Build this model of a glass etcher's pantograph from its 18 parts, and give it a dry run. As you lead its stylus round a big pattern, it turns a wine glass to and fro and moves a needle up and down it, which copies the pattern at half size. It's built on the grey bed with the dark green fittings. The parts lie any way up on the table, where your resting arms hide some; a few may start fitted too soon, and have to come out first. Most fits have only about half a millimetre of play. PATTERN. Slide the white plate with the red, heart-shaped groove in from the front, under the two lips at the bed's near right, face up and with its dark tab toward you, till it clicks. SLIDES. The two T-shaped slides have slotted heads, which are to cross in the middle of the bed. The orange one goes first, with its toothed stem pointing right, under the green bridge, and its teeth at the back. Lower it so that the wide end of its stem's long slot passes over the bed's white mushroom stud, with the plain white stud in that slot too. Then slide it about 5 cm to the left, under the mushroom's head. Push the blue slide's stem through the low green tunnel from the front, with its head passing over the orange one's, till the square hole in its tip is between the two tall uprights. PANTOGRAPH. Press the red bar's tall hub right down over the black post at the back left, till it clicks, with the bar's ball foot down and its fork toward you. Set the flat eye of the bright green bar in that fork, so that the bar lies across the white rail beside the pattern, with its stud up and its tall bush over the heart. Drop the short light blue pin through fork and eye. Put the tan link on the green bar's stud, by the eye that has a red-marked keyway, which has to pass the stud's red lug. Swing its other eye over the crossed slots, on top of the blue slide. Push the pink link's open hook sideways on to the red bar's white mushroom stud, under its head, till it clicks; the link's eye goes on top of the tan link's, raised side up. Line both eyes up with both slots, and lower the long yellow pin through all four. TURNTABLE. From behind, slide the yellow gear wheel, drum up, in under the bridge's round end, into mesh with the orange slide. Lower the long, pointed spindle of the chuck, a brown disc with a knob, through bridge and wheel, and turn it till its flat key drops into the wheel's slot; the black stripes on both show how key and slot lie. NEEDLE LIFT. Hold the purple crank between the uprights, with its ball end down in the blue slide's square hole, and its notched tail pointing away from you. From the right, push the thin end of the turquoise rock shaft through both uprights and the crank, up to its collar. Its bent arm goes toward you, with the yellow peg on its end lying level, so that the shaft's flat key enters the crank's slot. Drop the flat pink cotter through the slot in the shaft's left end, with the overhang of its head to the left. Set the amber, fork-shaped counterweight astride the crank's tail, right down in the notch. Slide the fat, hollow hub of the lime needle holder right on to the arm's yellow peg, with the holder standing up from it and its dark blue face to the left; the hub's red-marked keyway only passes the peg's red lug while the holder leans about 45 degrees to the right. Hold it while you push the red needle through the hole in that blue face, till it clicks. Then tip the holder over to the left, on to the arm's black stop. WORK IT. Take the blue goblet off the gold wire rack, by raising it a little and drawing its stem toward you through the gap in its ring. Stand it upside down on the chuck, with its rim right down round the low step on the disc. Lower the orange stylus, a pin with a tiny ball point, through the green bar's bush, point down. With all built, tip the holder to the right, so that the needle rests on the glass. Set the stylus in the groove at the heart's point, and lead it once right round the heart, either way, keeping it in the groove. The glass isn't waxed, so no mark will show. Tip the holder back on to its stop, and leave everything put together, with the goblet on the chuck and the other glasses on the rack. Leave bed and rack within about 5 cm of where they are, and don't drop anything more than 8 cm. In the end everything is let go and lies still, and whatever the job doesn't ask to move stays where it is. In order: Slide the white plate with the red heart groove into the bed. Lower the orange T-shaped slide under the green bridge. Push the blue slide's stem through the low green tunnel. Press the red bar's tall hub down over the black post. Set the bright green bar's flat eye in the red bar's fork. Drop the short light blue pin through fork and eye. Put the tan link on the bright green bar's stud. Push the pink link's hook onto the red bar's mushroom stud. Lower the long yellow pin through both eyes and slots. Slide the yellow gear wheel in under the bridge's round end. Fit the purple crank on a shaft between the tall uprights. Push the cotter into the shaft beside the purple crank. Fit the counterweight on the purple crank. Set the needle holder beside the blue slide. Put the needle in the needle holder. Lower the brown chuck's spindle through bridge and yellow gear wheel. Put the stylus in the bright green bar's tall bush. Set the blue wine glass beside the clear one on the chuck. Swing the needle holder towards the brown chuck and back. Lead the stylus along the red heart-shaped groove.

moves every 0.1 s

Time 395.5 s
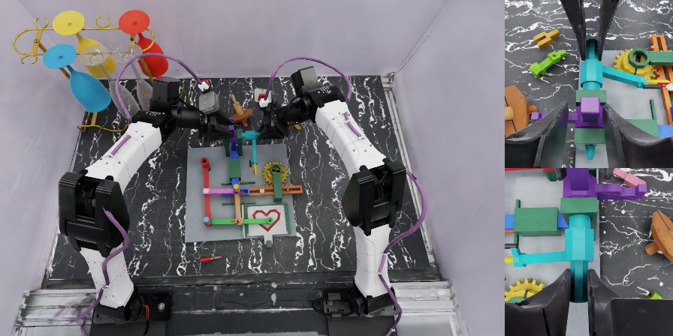C568 R504677348415553495496503600016 L487671348597525504505498400034

R486499499501497505490 L500500498
R486499499501497505490
R485499499501497504490
R485499499501497504490
R485499499501497504490
R485499499501497504490
R485499499501497504490
R485499499501497504490
R485499499501497504490
R485499499501497504490
R485499499501497504490
R485499499501497504490
R485499499501497504490
R485499499501497504490
R485499499501497504490
R485499499501497504490
R485499499501497504490
R488499499501497504508
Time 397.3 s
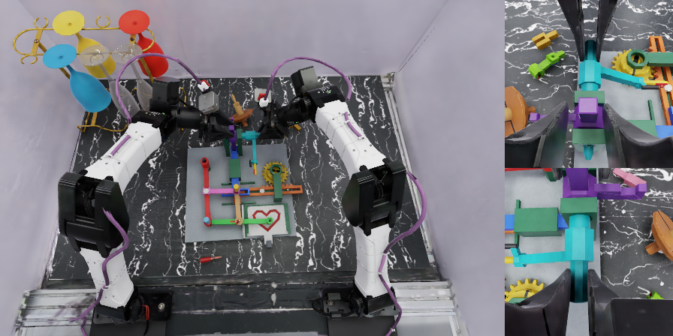C568 R504678348415553495497503600016 L487670347597525504504498400034

R491499499501497504500
R491499499501497504500
R492499499501497504500
R492499499501497504500
R491499499501497504500
R491499499501497504500
R490499499501497504500
R489499499501497504500
R488499499501497504500
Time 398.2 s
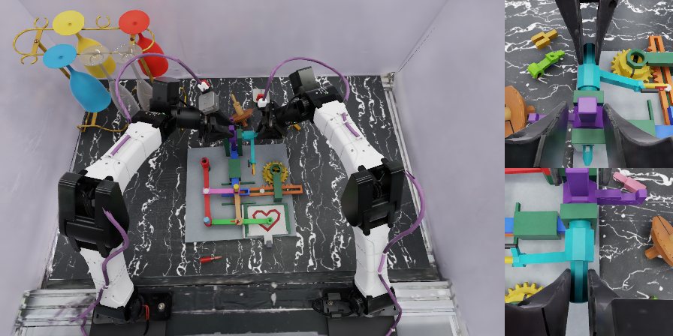C568 R501677348415552495495502600016 L487670347597525504504497400034

R492499499500498503500
hold
R500500499
R499501500498500501500
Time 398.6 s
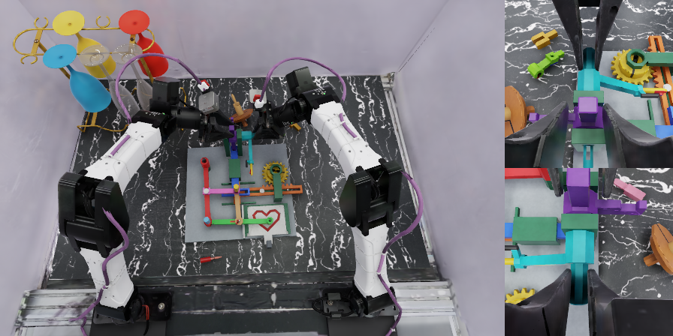C568 R500677347415552495494501600016 L487670347597525504504497400034

R499501500
hold
hold
hold
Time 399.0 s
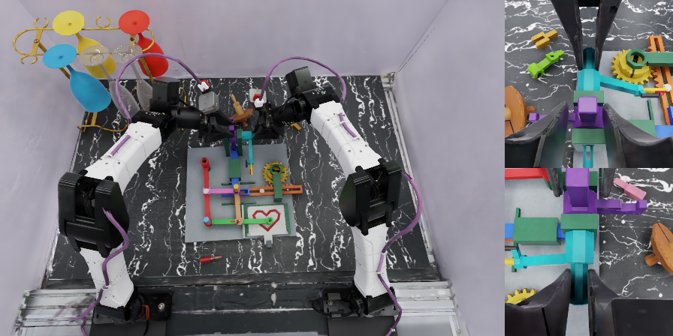C568 R500677348415552494495502600016 L487670347597525504504497400034

R500500500500500501524 L500501500500500500506
R500500500500500500524 L500501500500500500506
R503502501500501499519 L498497500501500500505
R506504503501501497500 L497492500
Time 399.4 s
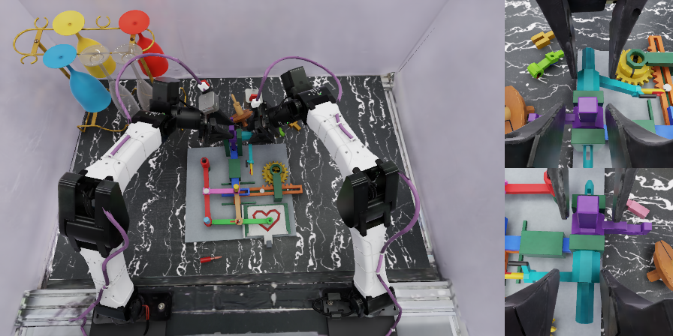C568 R496675346413548491491501600040 L487670347597525504504497400039

R517504506500504496500 L495485500503499499500
R522502506500505495500 L495479499505499499500
R520503505499505495500 L495478500506499499500
R523497504500505495500 L494479502506499499500
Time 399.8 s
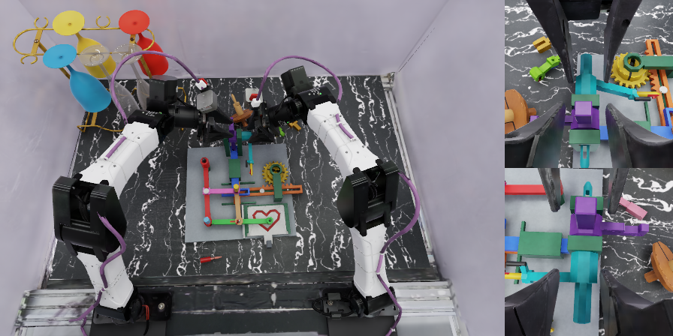C568 R496675346412548492491501600040 L486666346597524504505500400040

R526491503501506496500 L494484503505499499500
R526489502501506496500 L494491503503499499500
R525487502502505496500 L496494503
R523485500502505496500 L497495502
